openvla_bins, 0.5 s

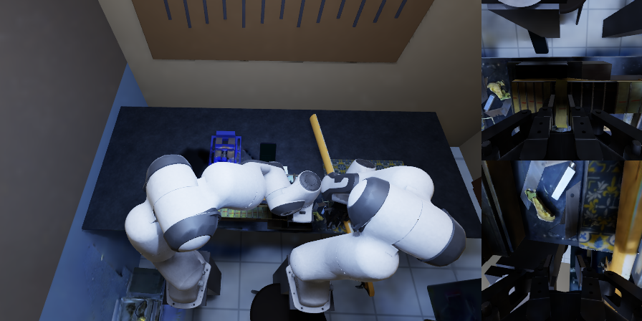R 399 268 1152, -14 79 60, 99 8 13, 29. L 215 213 1112, 0 46 89, -100 -3 2, 14. Camera 1213, -1 -49 -87

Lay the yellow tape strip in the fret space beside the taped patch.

128 128 128 128 128 128 86 128 129 128 128 128 128 0
